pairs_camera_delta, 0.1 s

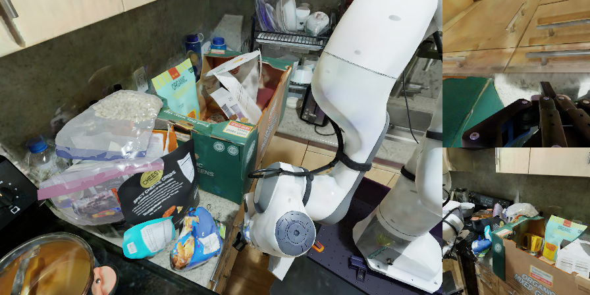R 65 242 713, -16 30 94, -61 72 -33, 0. Camera 727, 0 -73 -68

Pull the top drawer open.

position x=+0 y=+34 z=+34 rotation rx=+0.6 ry=-5.8 rz=-3.6
